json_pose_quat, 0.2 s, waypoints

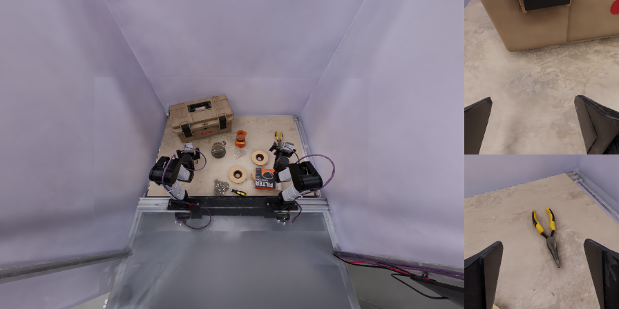R 365 -326 143, 95 -31 9, -31 -95 -6, 88. L 358 314 60, 95 24 -20, 22 -97 -11, 88. Camera -162 16 961, 48 -1 -88, 0 -100 1
{"right": {"position": [0.365, -0.326, 0.143], "rotation": [0.096, 0.663, -0.126, 0.732], "gripper": 0.088}, "left": {"position": [0.358, 0.314, 0.060], "rotation": [0.114, -0.772, -0.051, -0.624], "gripper": 0.088}}

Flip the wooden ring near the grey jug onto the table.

{"right": {"position": [0.369, -0.318, 0.142], "rotation": [0.091, 0.672, -0.114, 0.726], "gripper": 0.066}}
